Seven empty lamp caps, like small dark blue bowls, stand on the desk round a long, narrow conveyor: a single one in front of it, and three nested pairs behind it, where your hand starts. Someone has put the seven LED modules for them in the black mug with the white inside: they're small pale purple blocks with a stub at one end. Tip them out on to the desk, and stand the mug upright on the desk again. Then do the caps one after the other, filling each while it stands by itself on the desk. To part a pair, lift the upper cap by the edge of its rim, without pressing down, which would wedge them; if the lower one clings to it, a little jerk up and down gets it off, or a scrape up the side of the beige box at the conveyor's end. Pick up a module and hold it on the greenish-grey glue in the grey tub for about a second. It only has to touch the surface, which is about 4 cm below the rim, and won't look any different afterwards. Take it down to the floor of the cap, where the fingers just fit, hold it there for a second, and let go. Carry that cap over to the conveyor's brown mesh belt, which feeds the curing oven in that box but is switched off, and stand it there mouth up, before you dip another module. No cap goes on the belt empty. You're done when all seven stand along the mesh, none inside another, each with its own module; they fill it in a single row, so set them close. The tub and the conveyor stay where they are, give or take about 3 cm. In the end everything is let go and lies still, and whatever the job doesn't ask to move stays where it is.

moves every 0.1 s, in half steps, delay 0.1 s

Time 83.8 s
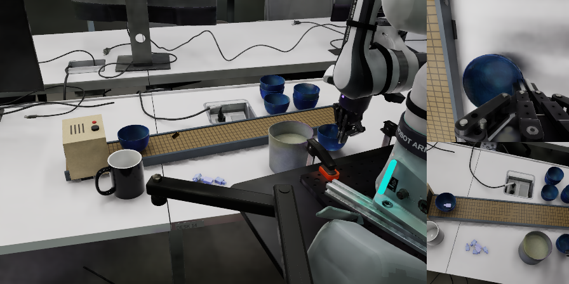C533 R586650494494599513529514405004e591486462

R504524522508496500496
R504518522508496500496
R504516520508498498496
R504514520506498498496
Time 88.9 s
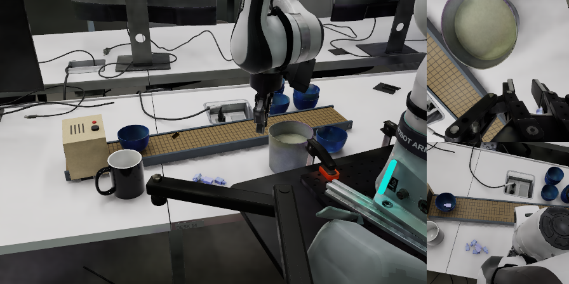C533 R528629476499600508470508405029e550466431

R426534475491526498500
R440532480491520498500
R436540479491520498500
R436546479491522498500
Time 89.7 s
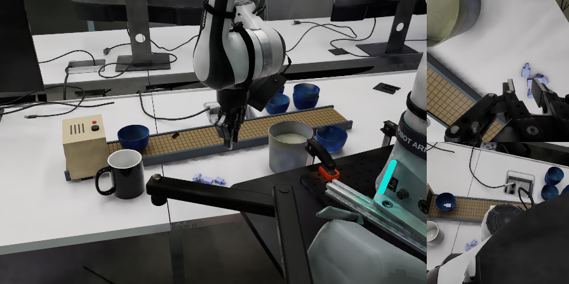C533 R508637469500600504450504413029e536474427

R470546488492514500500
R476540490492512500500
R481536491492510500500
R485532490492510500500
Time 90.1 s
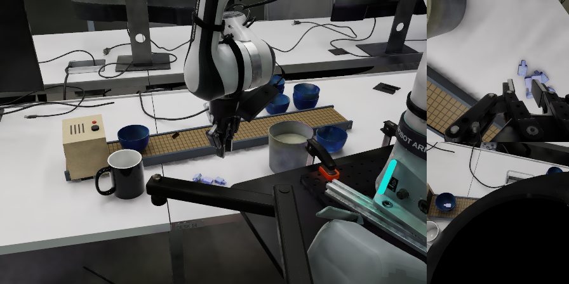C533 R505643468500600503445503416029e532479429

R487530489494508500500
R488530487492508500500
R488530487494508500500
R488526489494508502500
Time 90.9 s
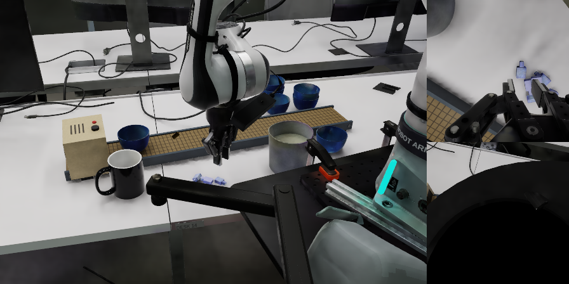C533 R503648468501600502442502419029e529484430

R493508491494504502500
R493508491494504502500
R495508491
R498506494
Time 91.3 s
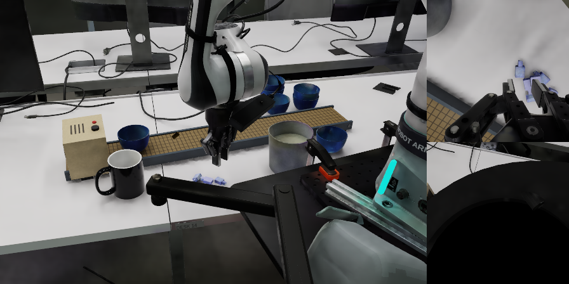C533 R503648467500600502440502420029e529484430

hold
hold
hold
hold
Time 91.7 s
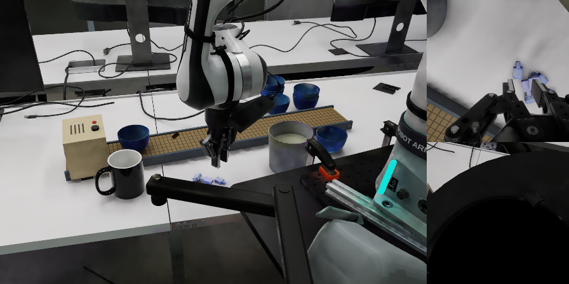C533 R502649467500600500439500421029e529485431

hold
hold
hold
hold
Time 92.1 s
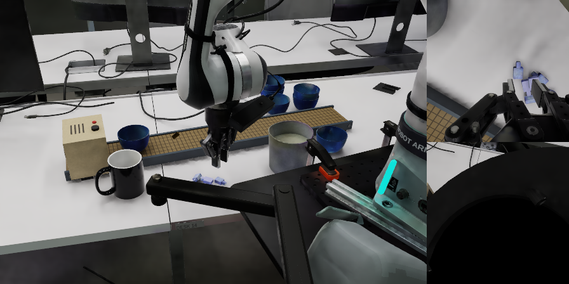C533 R502649467500600499440499420029e529485432

hold
R507518496500498500494
R512534492500496500494
R516544491502496499495
R514550498
R507546504
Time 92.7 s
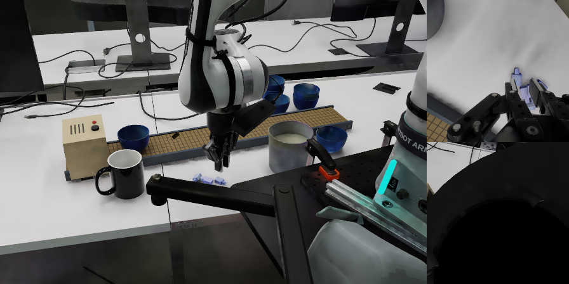C533 R504653465501600498441499419023e529487433

R502540506
R496534509
R496530509
R496526509
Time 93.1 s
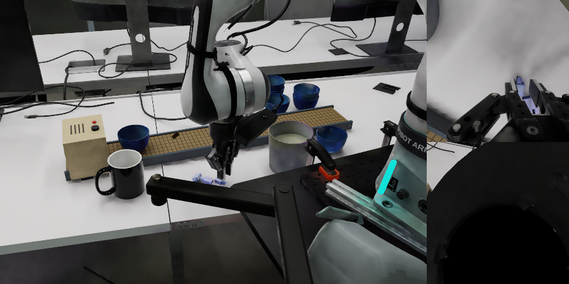C533 R505658464501600498442499419023e528491435

R496526509
R498524509
R498518509
R498514509
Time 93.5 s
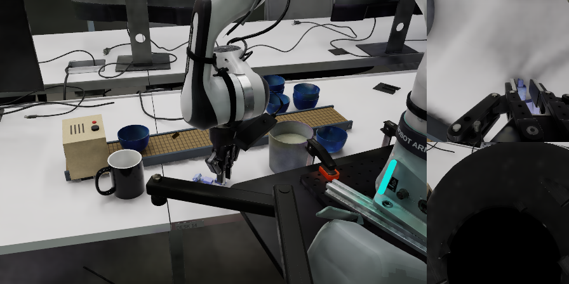C533 R505660464501600498442499419023e527494437

R496508509
R496506509
R496504509
R498504509
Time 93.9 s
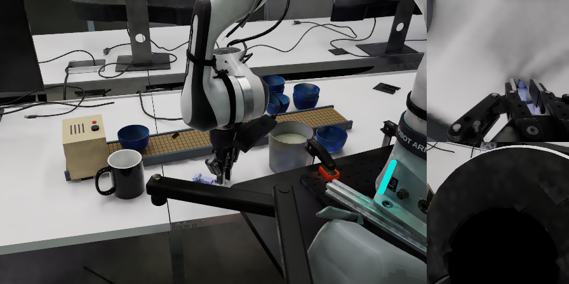C533 R505662464501600498441499419023e527495437

R500504506
R501504504
hold
hold
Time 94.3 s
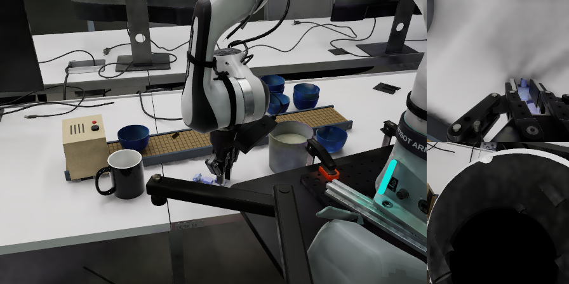C533 R505662465500600500441500419023e527496438

hold
hold
R499498498500500500476
R499498498500500500476
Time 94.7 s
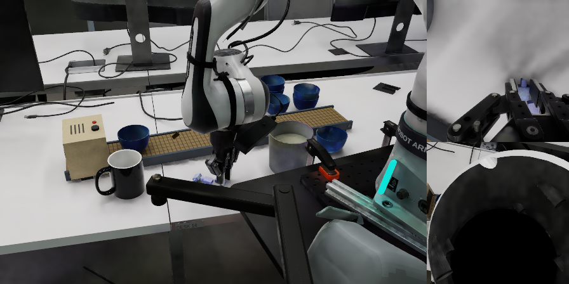C533 R505662465500600500441500419022e527496438

R499498498500500500479
R500498500500500500484
R500498500500500500484
R500498500500500500484
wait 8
R502470501500498500490
R504442501500496500490
R519418507500488500490
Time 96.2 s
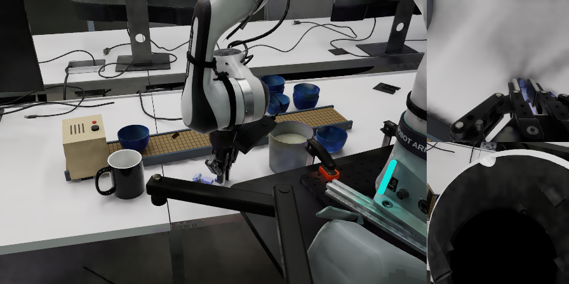C533 R504662466500600500442500419016e527495437

R538402510498482499490
R571390515497476497490
R593382521495470495490
R614384528495468495490
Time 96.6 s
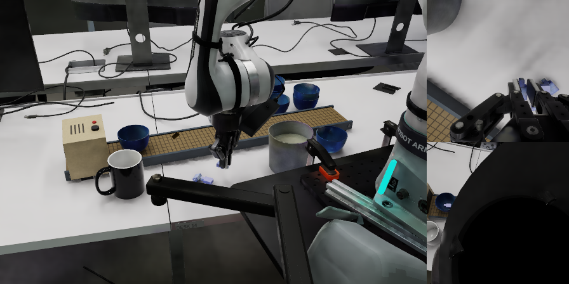C533 R507651470499600503449502414016e532486436

R625386529493466498490
R619402524493470498490
R609418519493472498490
R598432516495474497490
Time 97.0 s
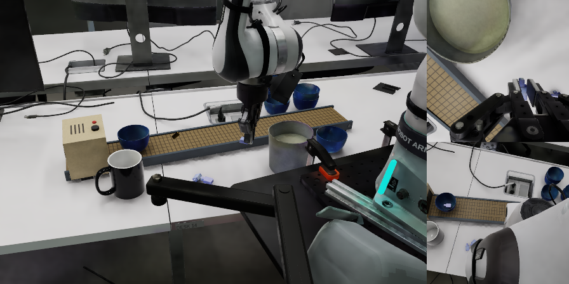C533 R521639477499600502461502408016e544474436

R589446514496474499490
R588456517496474499490
R574466510496480499490
R570478511496482499490
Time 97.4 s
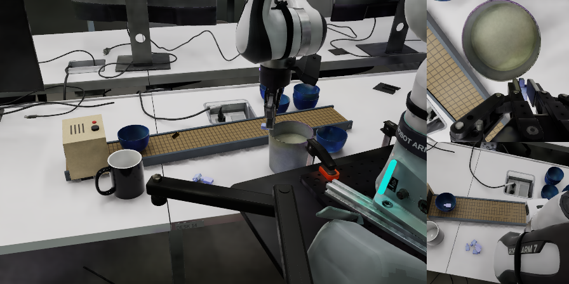C533 R536631483500600502475502403016e555467437

R563488511496482499490
R557504509496482499490
R552516508496484499490
R540536503496484499490
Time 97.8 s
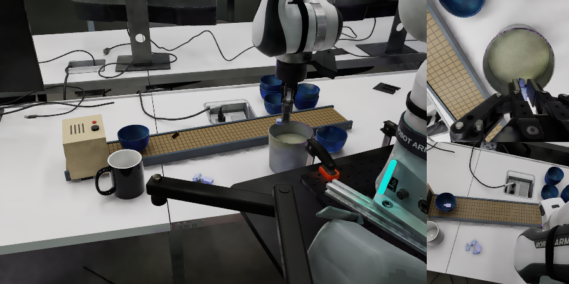C533 R546630487500600502483502401016e561466439

R530554502496484499490
R515550502498486501490
R505554503498490501490
R498554507500494500490
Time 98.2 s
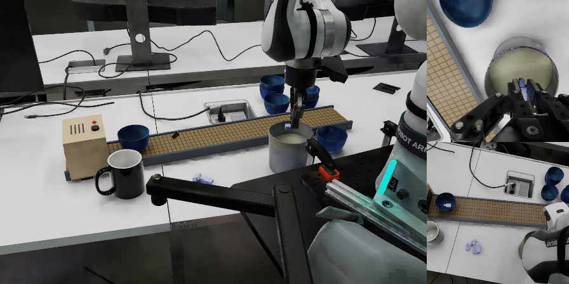C533 R551634487500600500489500401016e564469443

R496550507
R494548508500496500490
R496542507
R498536509
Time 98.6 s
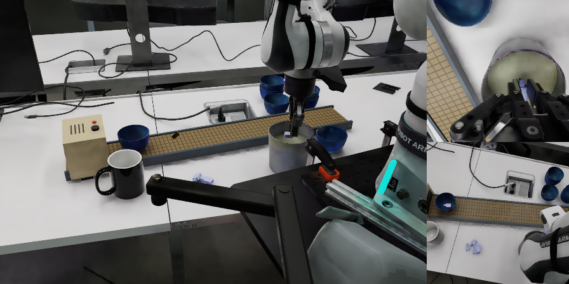C533 R551640486500600500492500400016e562474448

R498532509
R498530509500496500490
R498530507
R498526507
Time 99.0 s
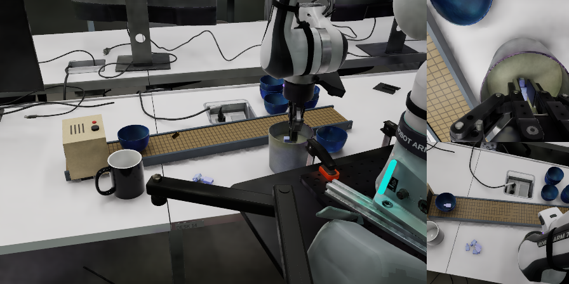C533 R551644487500600500492500400016e562477451

R500522506
R500516506
R500512506
R498510507
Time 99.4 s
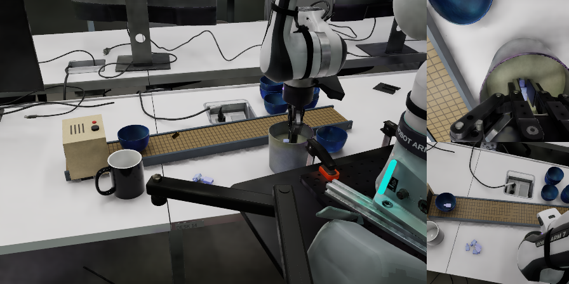C533 R551645487501600500493500400016e561479452

R497508505
R499508504
R499508502
R501508502
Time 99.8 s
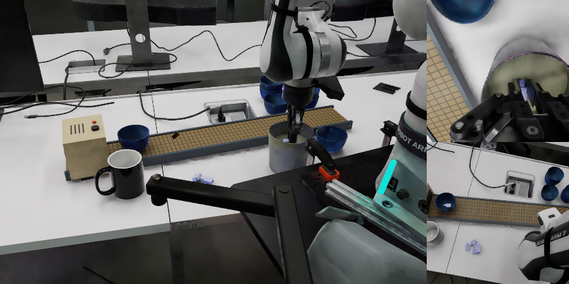C533 R551646487500600500494500400016e561479453

R500508500
R500508500
R500508500
R500508500
R500508500
R500508500
R500508500
R500504500
R500502500
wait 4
R501466502500498500490
R502430501
R510412506500492500490
R520400505498488501490
R540402503498486499490
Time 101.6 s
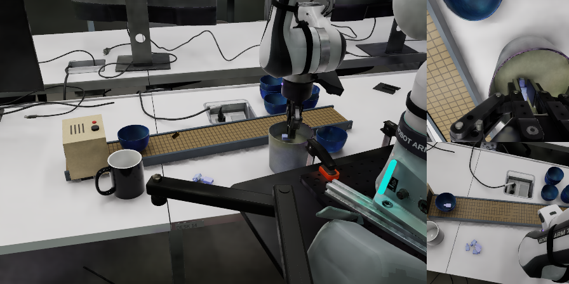C533 R550642490500600501496501400016e563476451

R556410501496486499490
R576428505496484499490
R589442512496482499490
R569456503496486499490
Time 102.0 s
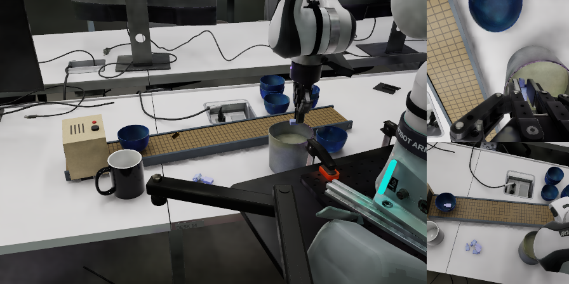C533 R555634495499600501503501400016e568470447

R570472505496484499490
R567482510496482499490
R558486513496484499490
R562502520496482499490
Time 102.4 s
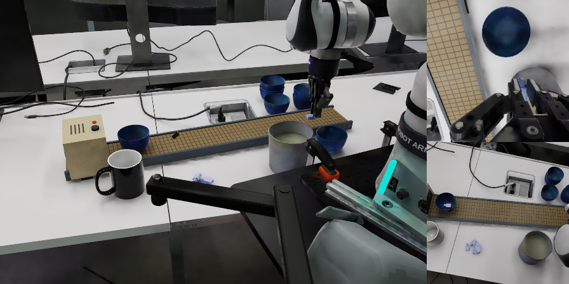C533 R567632498500600501511501401016e575469447

R561516524496482499490
R549520519496484499490
R540530518496486499490
R529532515496488501490
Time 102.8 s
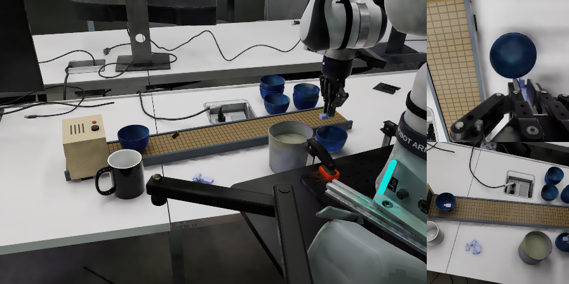C533 R578635503500600501520501402016e581471451

R522532512498488501490
R515522510498490501490
R508520508500492500490
R502514506500494500490
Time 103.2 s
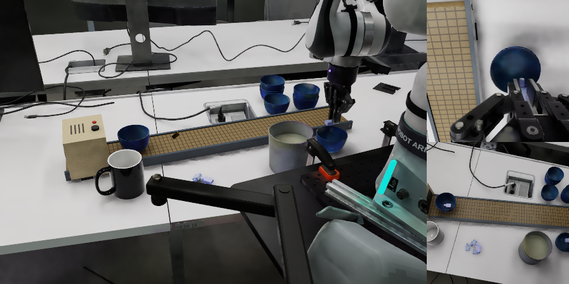C533 R583640504500600500526500403016e584476455

R499512504
R499510504500494500490
R501510504
R503508503500494500490
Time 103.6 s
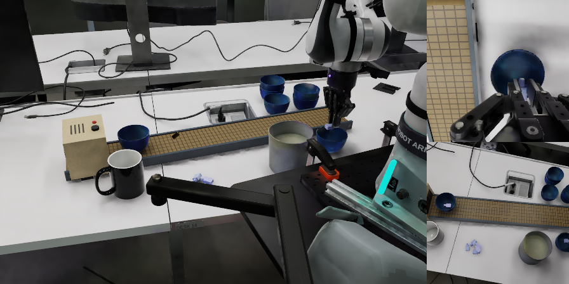C533 R583644505500600499528499404016e584479458

R503508503
hold
R501496502
R498492501
